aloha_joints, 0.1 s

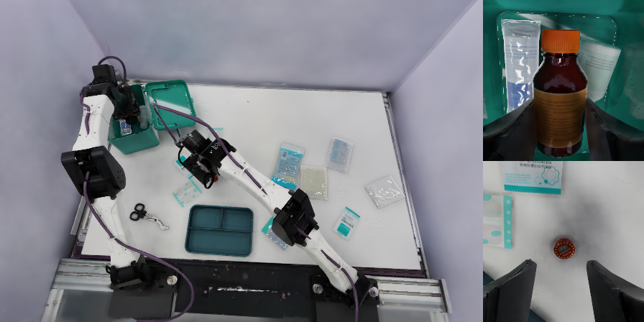R joints 52 151 146 -62 0 0, 345 137 60, 24 30 -92, 79 -61 0, 49. L joints 15 145 134 -50 -4 -10, 559 458 74, 47 19 -86, 42 -91 3, 44. Camera 49 10 866, 39 2 -92, 5 -100 0
[0.254, 2.526, 2.346, -0.869, -0.062, -0.168, 0.48, 0.906, 2.633, 2.540, -1.085, 0.006, -0.001, 0.53]

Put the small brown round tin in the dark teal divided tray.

[0.252, 2.546, 2.340, -0.888, -0.084, -0.158, 0.00, 0.906, 2.633, 2.540, -1.085, 0.006, -0.001, 0.54]
